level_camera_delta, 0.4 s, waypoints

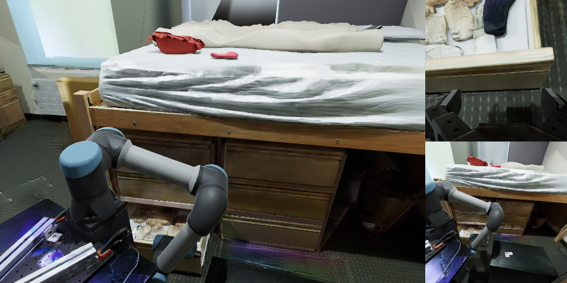R -134 1168 909, -11 84 53, 96 22 -15, 85. Camera 1432, 0 48 88, 100 0 0

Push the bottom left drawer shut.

R502552503500500500501
